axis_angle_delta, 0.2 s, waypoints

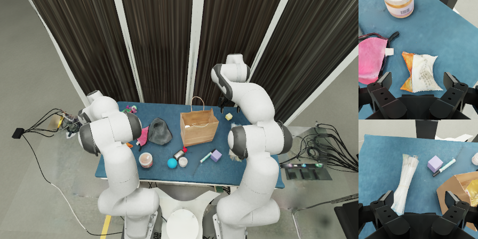R 541 -230 280, -48 -9 -87, -12 99 -4, 85. L 425 455 98, -33 -30 -90, -68 73 0, 85. Camera -133 36 1229, 53 3 -85, 7 -100 1

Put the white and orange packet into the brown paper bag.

right position: 2.0 -2.1 -3.4; rotation: 0.45 0.75 -0.49 5.2; gripper: 8.5
left position: 0.0 0.0 0.0; gripper: 8.5
